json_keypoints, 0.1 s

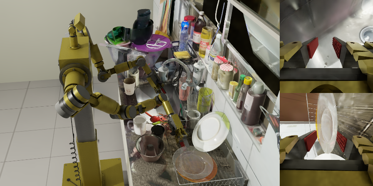R 597 -419 225, 23 -86 -46, -13 44 -89, 48. L 622 316 102, 51 -21 -83, -53 -84 -12, 37. Camera 160 -1614 1462, 11 82 -56, 99 -14 0
{"right": {"points": [568.6, -316.1, 280.4, 601.1, -434.0, 255.3, 592.3, -403.6, 194.6]}, "left": {"points": [560.0, 340.8, 201.4, 606.3, 291.7, 98.2, 636.8, 339.7, 104.9]}}

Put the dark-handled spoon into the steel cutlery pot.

{"right": {"points": [568.6, -316.2, 280.4, 601.4, -435.1, 257.1, 591.9, -402.5, 192.3]}, "left": {"points": [560.0, 340.8, 201.2, 605.6, 290.6, 97.8, 637.4, 340.7, 104.8]}}
